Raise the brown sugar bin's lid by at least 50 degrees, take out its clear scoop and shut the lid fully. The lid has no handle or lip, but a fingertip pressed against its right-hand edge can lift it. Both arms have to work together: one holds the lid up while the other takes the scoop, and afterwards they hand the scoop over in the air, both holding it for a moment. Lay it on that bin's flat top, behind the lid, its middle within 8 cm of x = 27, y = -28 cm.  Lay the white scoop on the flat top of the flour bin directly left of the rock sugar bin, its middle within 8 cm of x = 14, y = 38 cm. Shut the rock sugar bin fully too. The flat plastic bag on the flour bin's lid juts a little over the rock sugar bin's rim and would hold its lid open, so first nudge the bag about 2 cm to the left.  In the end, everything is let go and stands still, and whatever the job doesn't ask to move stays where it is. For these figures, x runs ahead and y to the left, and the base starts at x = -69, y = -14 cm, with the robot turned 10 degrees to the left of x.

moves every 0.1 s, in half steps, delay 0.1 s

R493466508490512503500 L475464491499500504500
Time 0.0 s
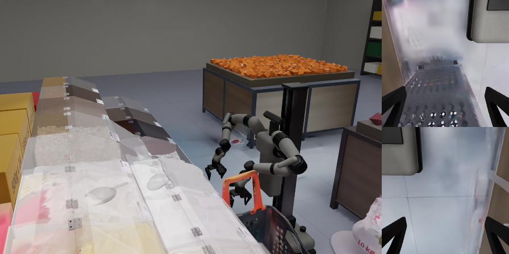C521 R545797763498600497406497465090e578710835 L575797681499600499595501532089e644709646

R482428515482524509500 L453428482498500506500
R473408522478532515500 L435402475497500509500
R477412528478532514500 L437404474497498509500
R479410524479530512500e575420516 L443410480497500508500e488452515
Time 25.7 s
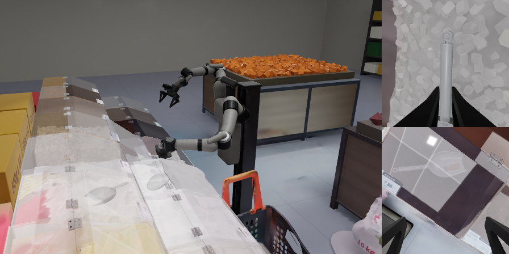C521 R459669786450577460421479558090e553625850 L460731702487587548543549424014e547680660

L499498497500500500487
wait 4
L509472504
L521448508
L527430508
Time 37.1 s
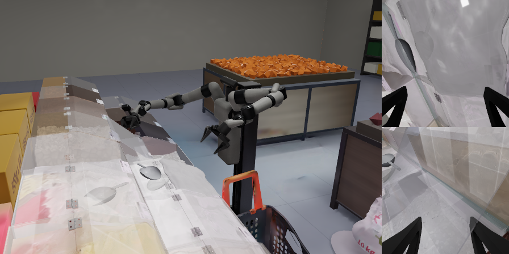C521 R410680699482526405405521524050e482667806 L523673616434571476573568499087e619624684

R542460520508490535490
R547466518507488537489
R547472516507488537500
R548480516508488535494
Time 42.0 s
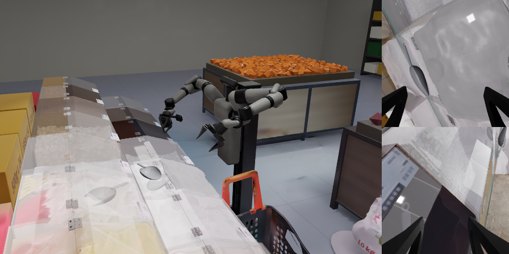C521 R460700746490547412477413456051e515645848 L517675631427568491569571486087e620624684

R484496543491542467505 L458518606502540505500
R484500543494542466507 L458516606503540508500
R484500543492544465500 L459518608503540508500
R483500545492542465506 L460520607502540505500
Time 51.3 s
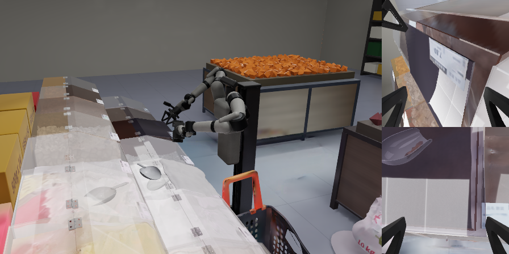C521 R455706803428559463458506591091e554630850 L475701735457549576502584446087e564653655

R498484482495496502500
R498484482495496502500
R498484482495496502500
R498484482495496502500
R498484482495496502500
R498484482495496502500
R498484482493496502500
R498484482495496502500
R498484482495496502500
R498484482495496502500 L495500513
R498484482495496502500 L490502526
R498484482495496502500 L489504534
R498486482495496502500 L492502540
R498484482495496502500 L491502535
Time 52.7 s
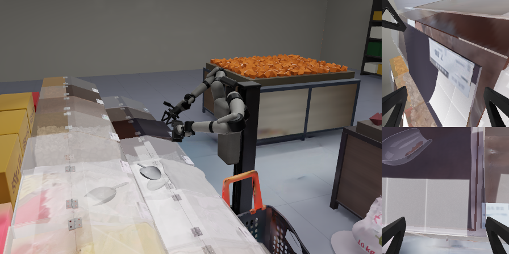C521 R455706803428559463458506591091e555630850 L473702739456550575502584445087e562655655

R498484482495496502500 L492502533
R495484502495496502500 L496500522
R490484520495496502500e518506503 L500498513
R526482533e565508497 L500498504
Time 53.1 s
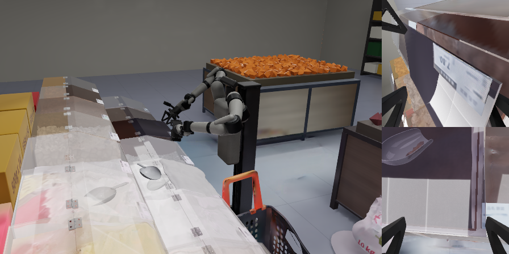C521 R455706803429559461457507590091e557630849 L472703743456550575502584445087e559657656

R559476541 L500498504
R560466540514494508495 L500496504
R546466537527484508495 L500494504
R516464521537474510489 L502482505
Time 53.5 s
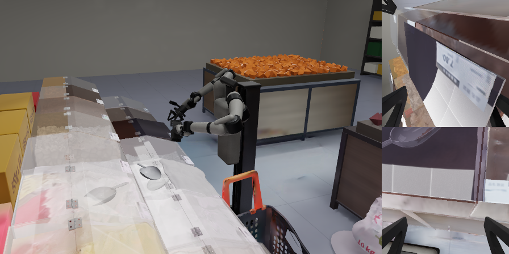C521 R467706806433562459450504587086e571632848 L472703743456550575502584445087e559657656

R490460509543472512492e518514504 L504468506503500497500
R480464501544468512488e497516514 L507458505506498496500
R483464489543464512493 L507448505507498498500
R486466492543466510488 L505440504508496495500
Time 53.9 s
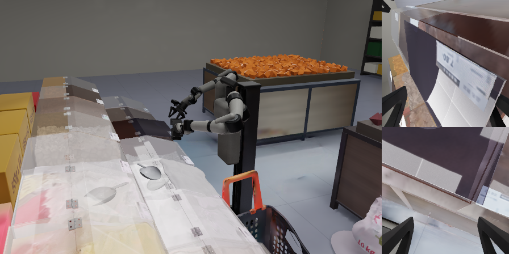C521 R469702807439571464433478571071e575634848 L472699743456550575506585447087e560655656

R483464494543466510493 L501432503509494493500
R485468494544466508489 L497418501512492492500
R485468494544466508493e484510513 L494410498514492490500
R485470490541464509489e482514514 L486402492517492489500
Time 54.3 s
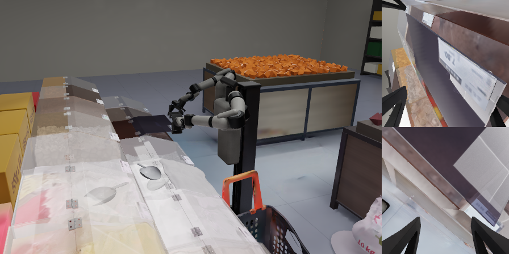C521 R467698804445579473419458541055e571633849 L472687742455547576515588455087e562650656

R482468487540462509493 L478398490518490487500
R468474482529456507493 L470398484518490486500
R459480472522450504500 L464400482518490486500
R455492477519448501495 L455404479518490486500
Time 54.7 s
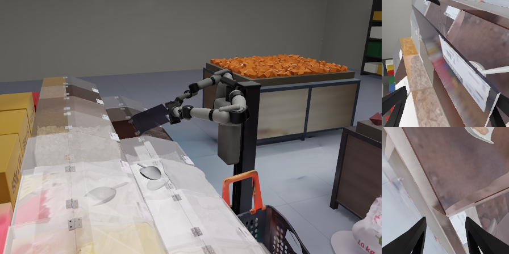C521 R464695800450583476414449504044e566634851 L467669740455542579528590468087e563645657

R454492474518446498500 L450410479518490486500
R456492470516446497495 L443416476518490486500
R454492470516446497500 L441422475516490485500
R456494468516446497500 L439432475516492487500
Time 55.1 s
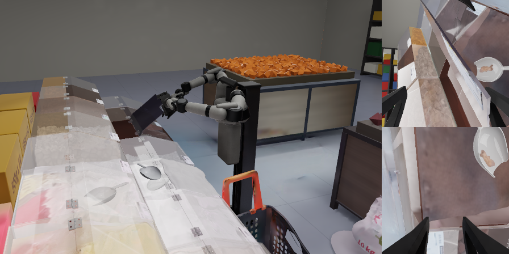C521 R457695793463588469419453466037e552631851 L456654735454537580541589482087e558643659

R454492470517446500500 L441440475515492489500
R456494468515446499495 L444450479515492489500
R456494468516446497495 L446454479515494489500
R453498465516448497494 L468470488509498493500
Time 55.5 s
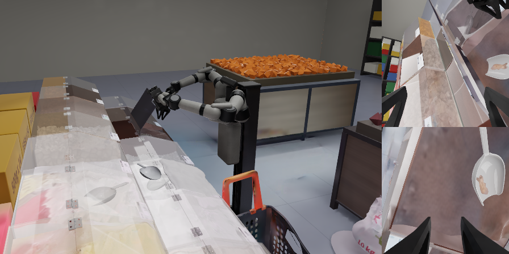C521 R450696787477592468438461432032e535630848 L445644729452534581550586494087e551644661

R449500459516448497500 L490482498
R446516456509466499500 L501494503
R443526453504484501500e422516458 L499492502
R449532455500494500500e436516461 L500492500
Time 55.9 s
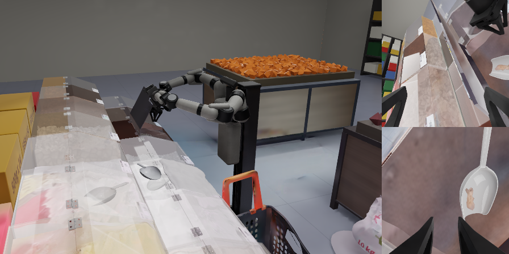C521 R440699779487595472459469414028e517634842 L442642728452533582552585496087e548645662

R449528455 L500492500
R465502468494498504500 L500492500
R479490488494500504500 L501494498
R488486504 L501496498
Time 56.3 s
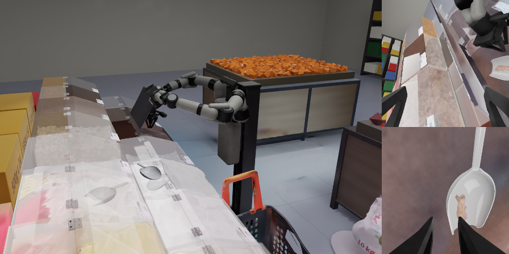C521 R434706772489596472462471413028e508637836 L442641729453532582552585497087e547645662

R488484504 L501496498
R488484504
R488484504
R490486505
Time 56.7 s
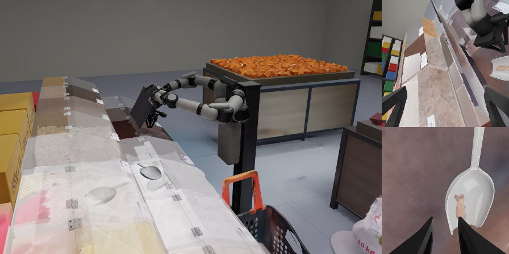C521 R434705772489595472462470413028e508637836 L442641729453532582552585497087e547645662

R495492502
R500494500
R500496500
R500496500
R501496498
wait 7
R492522493
R488540487
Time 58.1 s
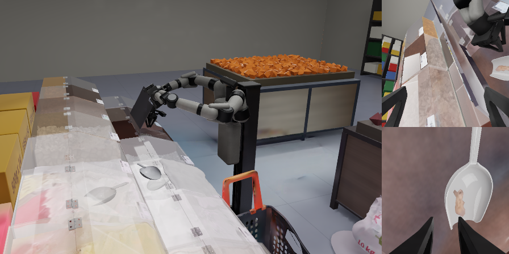C521 R432705772487595471461468413028e508637837 L442641729453532582552585497087e547645662

R490550488
R494544487
R494536493
R495532496
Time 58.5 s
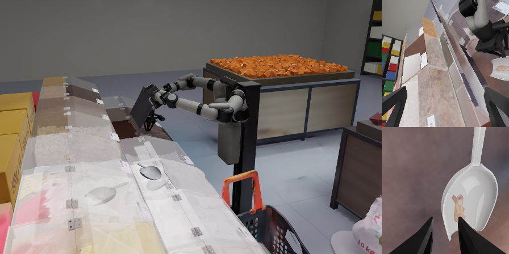C521 R430711770487595470462468414028e505640835 L442641729453532582552585497087e547645662

R495526496
R497518497
R499516497
R499516497
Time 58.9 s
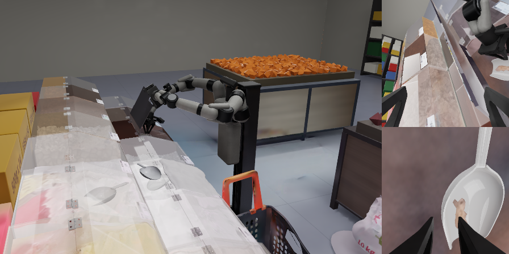C521 R429715769487595470462468414028e503642834 L442641729453532582552585497087e547645662

R499518497
R499518497
R498518499
R500516500
